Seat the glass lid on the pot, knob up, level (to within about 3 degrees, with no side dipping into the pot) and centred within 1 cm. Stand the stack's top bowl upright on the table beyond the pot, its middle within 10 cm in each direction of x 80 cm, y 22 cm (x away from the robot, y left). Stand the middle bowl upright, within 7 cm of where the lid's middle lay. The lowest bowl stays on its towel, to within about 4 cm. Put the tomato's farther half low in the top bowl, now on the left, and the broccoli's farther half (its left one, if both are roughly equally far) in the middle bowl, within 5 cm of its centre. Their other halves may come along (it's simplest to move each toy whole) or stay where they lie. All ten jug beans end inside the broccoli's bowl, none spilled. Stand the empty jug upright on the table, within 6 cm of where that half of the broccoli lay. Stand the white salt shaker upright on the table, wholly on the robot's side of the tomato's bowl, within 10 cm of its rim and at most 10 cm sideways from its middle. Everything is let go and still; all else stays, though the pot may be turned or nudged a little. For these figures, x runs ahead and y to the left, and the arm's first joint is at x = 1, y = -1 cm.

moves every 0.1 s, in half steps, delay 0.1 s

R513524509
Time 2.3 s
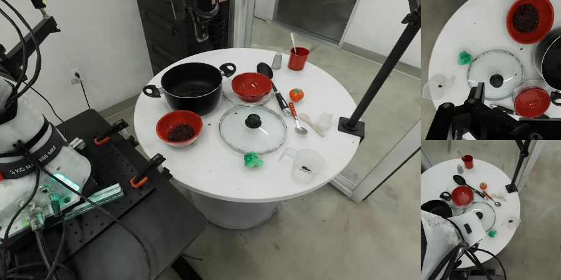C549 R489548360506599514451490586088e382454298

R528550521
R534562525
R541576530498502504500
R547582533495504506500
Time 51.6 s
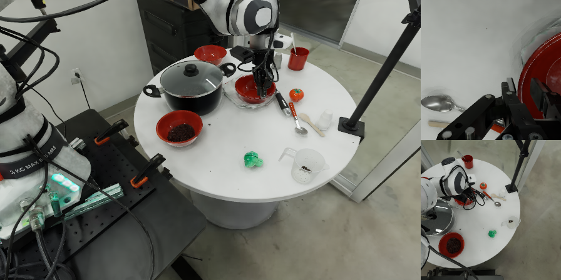C549 R544633417507597475474526593025e458503375

R516514501
R516508503
R514506505
R514504505
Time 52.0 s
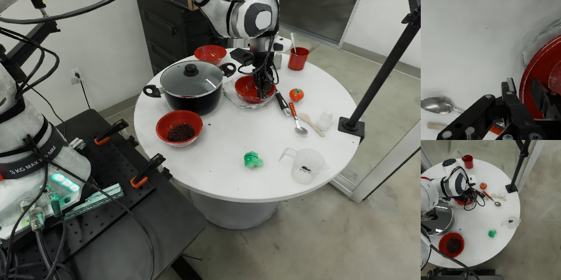C549 R544634416507597475474526593025e459504375

R514504503
R512504503
R508504503
R502504504
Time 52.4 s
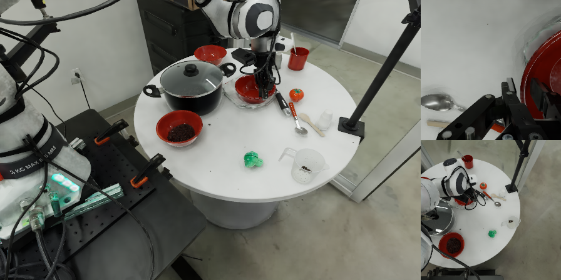C549 R546635416507597476473525593025e459505374

R498502504
R496500504
R498500502
R498498502
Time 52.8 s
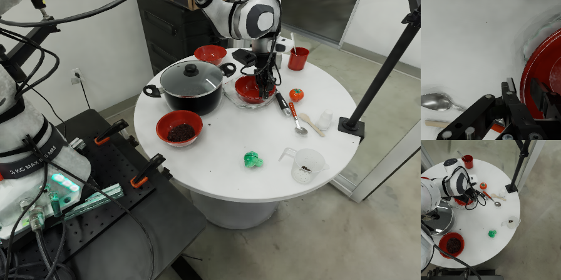C549 R546635417507597476473525593025e460506374

hold
R498498500502500502475
R498500500502500502475
R498500500502500502477
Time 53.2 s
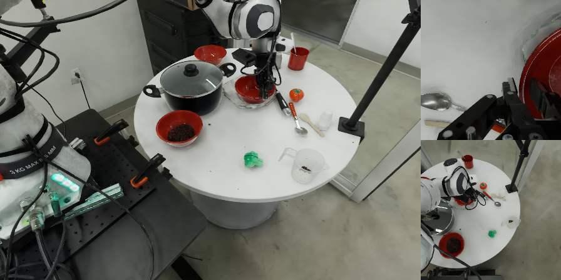C549 R546635417507597476473525593014e460506374

R498498500500500500486
R498498500500500500494
R498498500500500500494
R498498500500500500494
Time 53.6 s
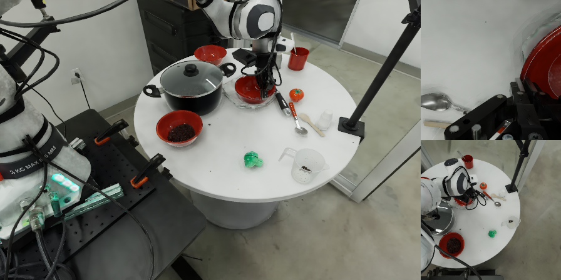C549 R546635417506597477473524593006e460505373

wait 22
R498490498510500503494
R498480500522500506494
R500468500531500509494
R500460496537502512495
R507446491533500511495
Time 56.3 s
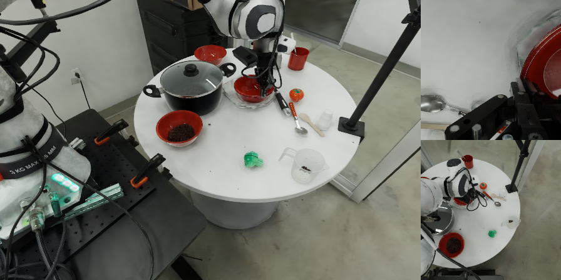C549 R546631418503600491473509596004e461500369

R513436487525500508496
R519420488516500505497
R521408490508500503497
R513430493
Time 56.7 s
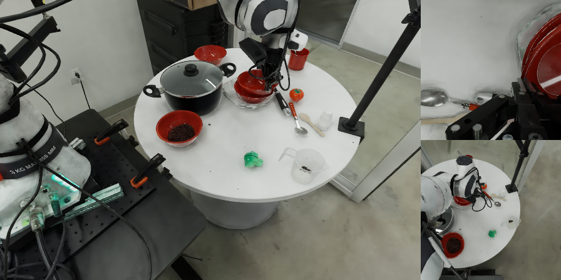C549 R550620416502600499473501596003e463493363

R500458496
R494484495
R495500493
R497502494
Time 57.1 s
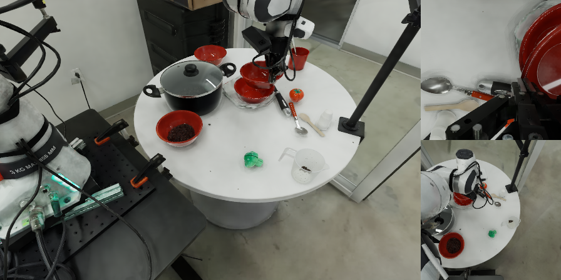C549 R550617416501600500473501596003e462490362

R498500496
hold
R504498498
R504496500
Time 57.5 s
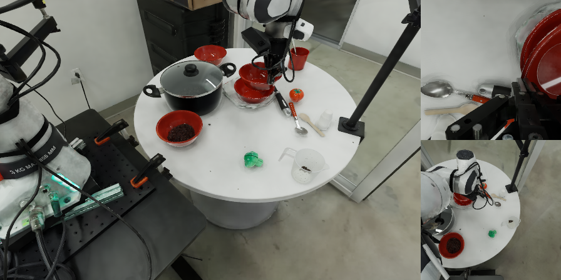C549 R549617415500600499473501596003e462490361

R506496503
R506496505
R504498504
hold
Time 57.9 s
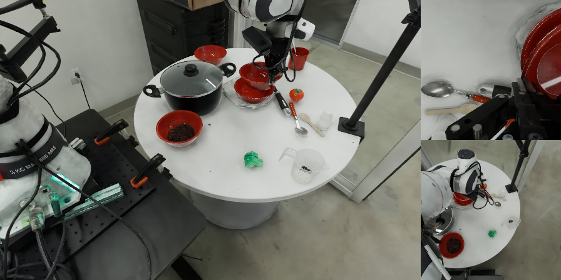C549 R549616415500600500473500596003e462490361

hold
hold
R502504498
R502504498
R502504498
R502504498
R502504498
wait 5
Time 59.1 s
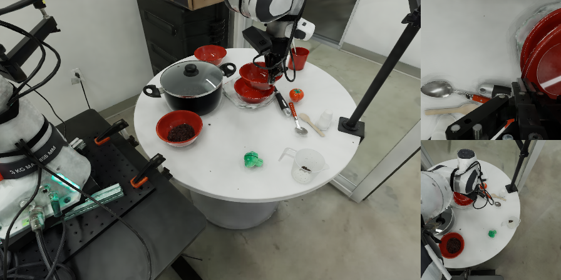C549 R549617415499600500473500596003e463490361

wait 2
R501492472
R499486444
R498482436
R490480417
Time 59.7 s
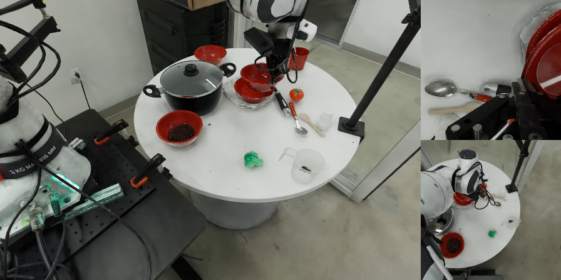C549 R551617411499600499473501596003e463489359

R483478408
R477478403
R471486399
R469492399
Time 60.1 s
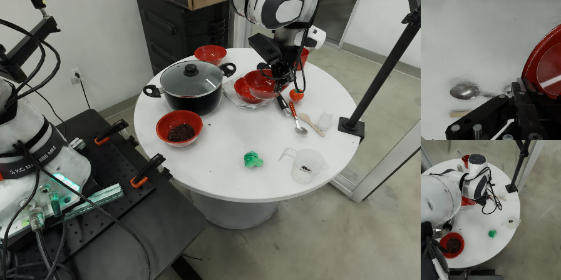C549 R552616396499600498473501596003e464485354

R469498403
R469510407
R468522411
R470528415
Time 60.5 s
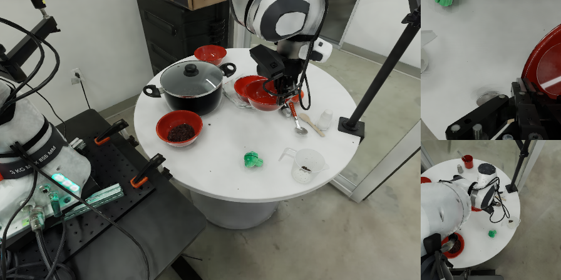C549 R551619383499600498473502596003e464483350

R471540427
R475542441
R478544456
R481542468506500497497
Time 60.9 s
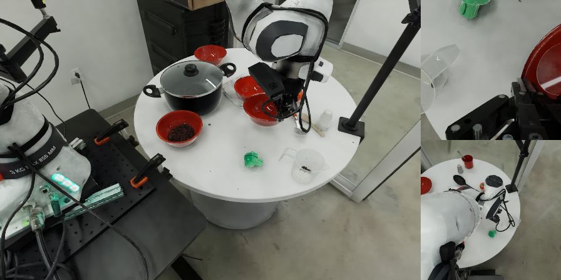C549 R549626373499600498472502596003e466483347

R484534480506500497497
R485530489
R487524493
R488520495
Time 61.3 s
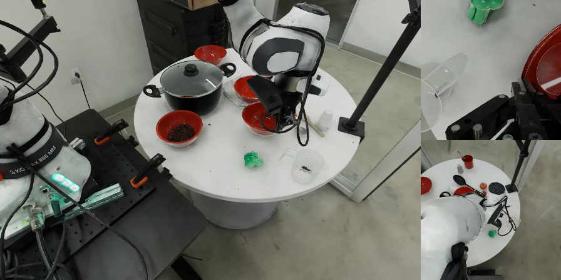C549 R549631369499600498472502596003e468485346

R488518495
R488518495
R488518497
R490518497
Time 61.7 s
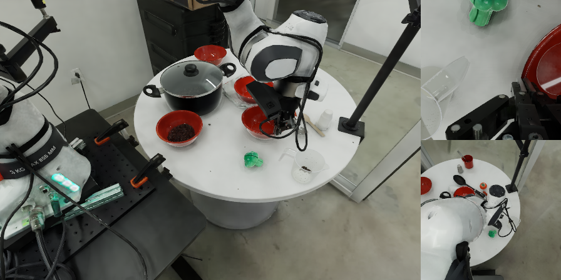C549 R548634368499600498472501596003e469487346

R490514499
R492510499
R490508501
R490506501
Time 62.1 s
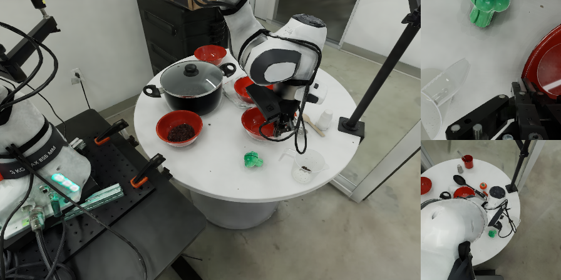C549 R548635368499600499472501596003e469488346

R490506501
R490506501
R490506501
R490504499
R492502501
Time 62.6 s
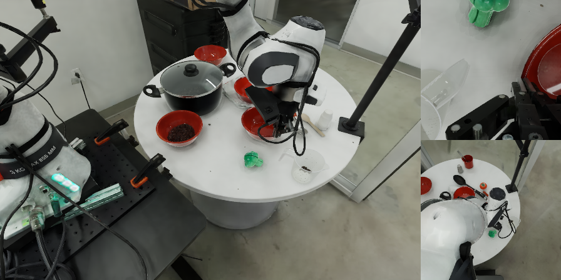C549 R548636368501600500472500596003e470488345

R492500501
R492500501
R494498501498500502522
R498496500498500502522
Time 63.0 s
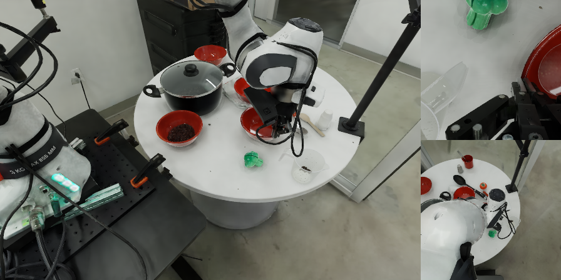C549 R547636368500600501472499596004e470488345

R500494498498500500521
R502494498498500500512
R504494498
R504494498
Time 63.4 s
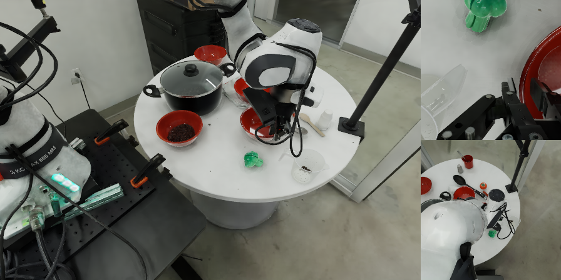C549 R547636368500600500472500596025e470488345

R504494498
R504494498
R504494498
R502496498
hold
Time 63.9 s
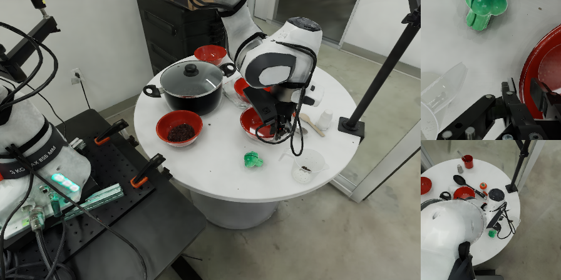C549 R547636368501600500472500596025e469487346

hold
hold
hold
hold
